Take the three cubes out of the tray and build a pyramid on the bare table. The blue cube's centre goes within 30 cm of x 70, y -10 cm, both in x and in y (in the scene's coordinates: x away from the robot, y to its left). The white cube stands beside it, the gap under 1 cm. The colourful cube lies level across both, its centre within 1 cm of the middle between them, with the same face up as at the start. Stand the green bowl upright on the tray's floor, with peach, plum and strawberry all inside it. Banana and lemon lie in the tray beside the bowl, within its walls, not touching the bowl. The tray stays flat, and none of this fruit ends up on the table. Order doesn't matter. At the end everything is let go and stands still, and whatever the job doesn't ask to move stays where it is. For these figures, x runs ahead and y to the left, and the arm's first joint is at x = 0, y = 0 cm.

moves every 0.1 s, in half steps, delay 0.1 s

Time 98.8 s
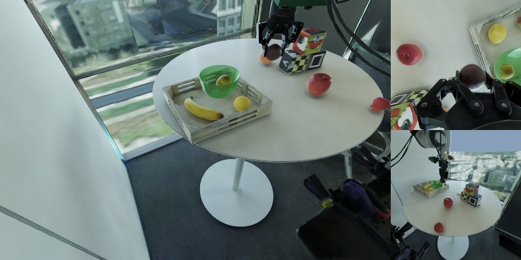C545 R555576411494599488400494500055e611467319

R344520493491528492490
R341528492492528493490
R339536493492528493490
R354552498493526495490
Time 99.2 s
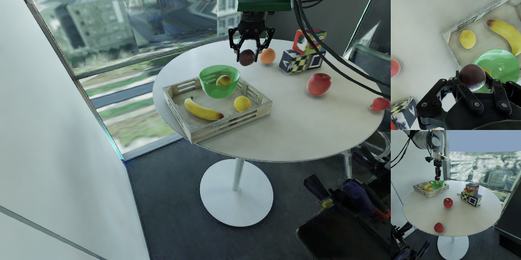C545 R532577405494599486401496511055e602473321

R369568504493526495490
R402580517496522498490
R429588529500520500490
R460578535500516500490
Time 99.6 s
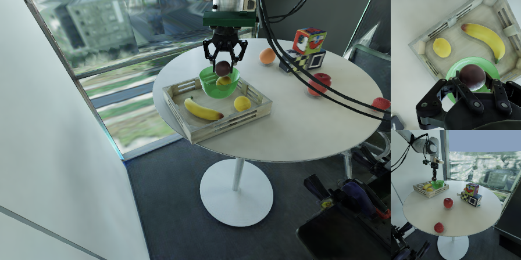C545 R515585403493599484402496519055e594482325

R476566535502512499490
R486554531502510499490
R488546528503508501490
R489544525503508501490
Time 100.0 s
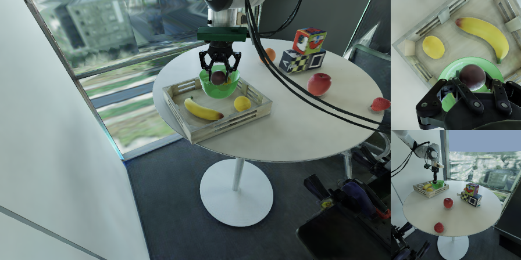C545 R513593404493599484402496521055e591487327

R491546524502508499490
R495548519499508498490
R499550514498508497490
R497540515499506498490
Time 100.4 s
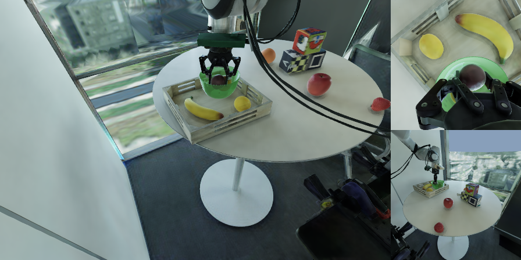C545 R514597404494598483402497521055e591489328

R495530519502506499490
R493520520502506499490
R493516520502506499490
R493514520502506499490
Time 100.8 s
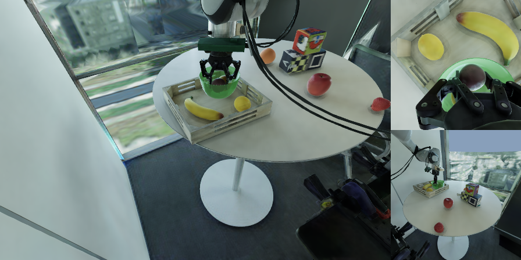C545 R514599404494598483402498521055e590490328

R493514520502506499490
R495514519502506499490
R497512515
R500508512
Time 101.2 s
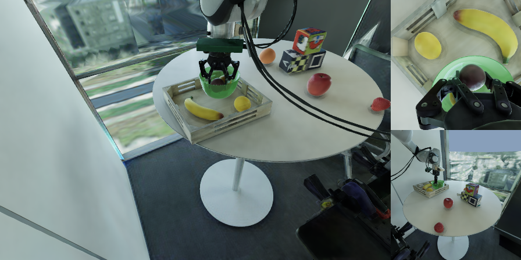C545 R513601405494598484403498523055e589492329

R501504506
hold
R504496500
R504496500
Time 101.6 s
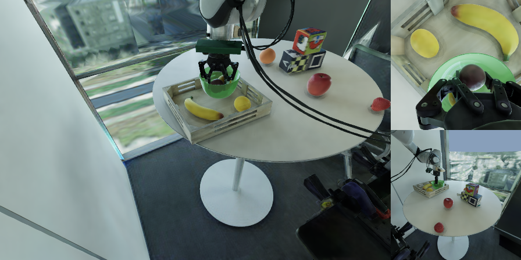C545 R512602406493598484403497524055e589493330

R505496497
R505498497
R505498497
R505498497
R505498497
R505498497
R503498498500500500514
R503498498500500500507
R504498495499500498507
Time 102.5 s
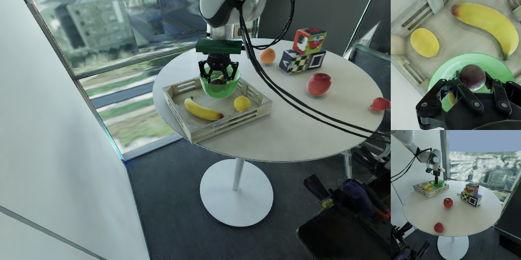C545 R513602406494599484403498524060e589493330

R506496494
R508470491
R511442487496500498500
R521400484495500496511
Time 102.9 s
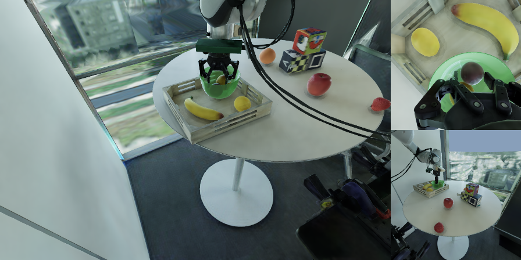C545 R513600407494599485403498524062e590491329

R530366480495500496511
R564372479502500499509
R598390478508500502500
R640430463507498500500
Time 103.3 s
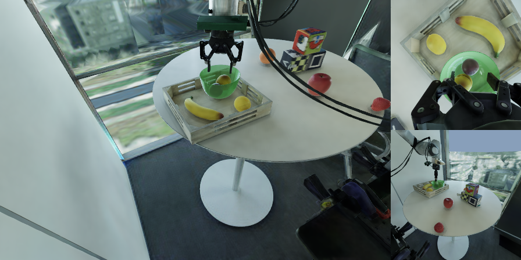C545 R518581407494599486403498525073e595482325

R666460451505496501500
R679484441505494501500
R681496438505492501500
R679500434507492500500
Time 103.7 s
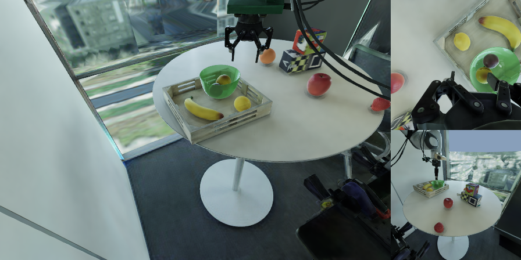C545 R542576403496599489403499526073e607468316

R675498435508492502500
R673496435508492502500
R672494438508492502500
R670494442508492502500
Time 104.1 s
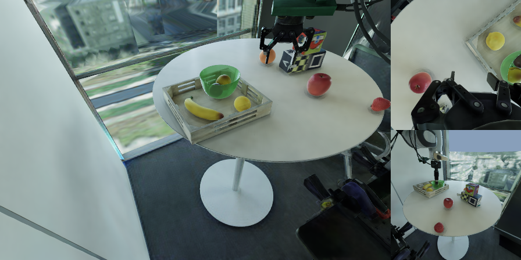C545 R569577396497600491403500525073e619458305

R667494446510492501500
R665492447510492501500
R665492449510490501500
R663492450511490503500
